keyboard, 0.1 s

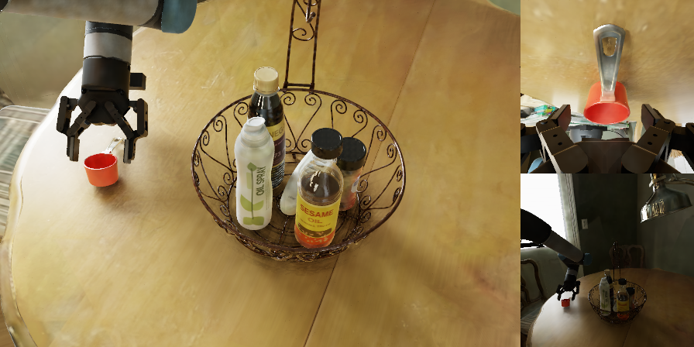R -258 633 572, -5 58 -81, 100 0 -6, 79. Camera 675, 0 76 65, 100 0 0

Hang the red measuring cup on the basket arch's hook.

> f1 s2 x4
